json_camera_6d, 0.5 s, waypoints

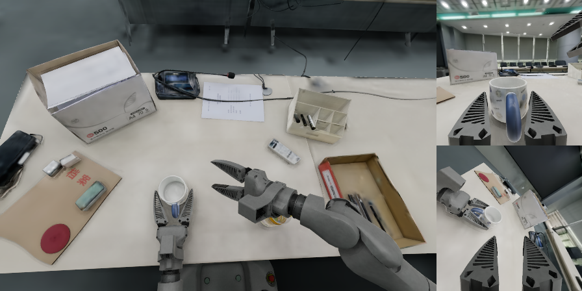R -6 91 596, -75 -20 63, -2 -95 -32, 74. L -162 173 701, -7 -88 48, 100 -3 8, 118. Camera 760, 5 -42 -91
{"right": {"position": [-0.006, 0.091, 0.596], "rotation": [-0.657, 0.248, -0.712, -0.016, -0.949, -0.316], "gripper": 0.074}, "left": {"position": [-0.162, 0.173, 0.701], "rotation": [0.052, -0.480, -0.876, 0.996, -0.034, 0.078], "gripper": 0.118}}

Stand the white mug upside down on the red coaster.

{"right": {"position": [-0.006, 0.091, 0.596], "rotation": [-0.657, 0.248, -0.712, -0.016, -0.949, -0.316], "gripper": 0.075}, "left": {"position": [-0.162, 0.169, 0.708], "rotation": [0.040, -0.483, -0.875, 0.997, -0.039, 0.067], "gripper": 0.079}}
